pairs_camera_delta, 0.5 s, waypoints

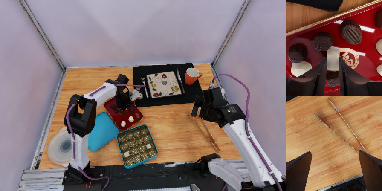R 304 95 767, 20 -3 98, 95 24 -19, 84. L -119 75 971, 30 45 84, 30 79 -53, 20. Camera 874, 1 -55 -83

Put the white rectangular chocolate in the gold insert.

R: position x=+0 y=+0 z=+0 | L: position x=+23 y=-20 z=-74 rotation rx=+1.0 ry=-1.6 rz=-2.2 grip=-12
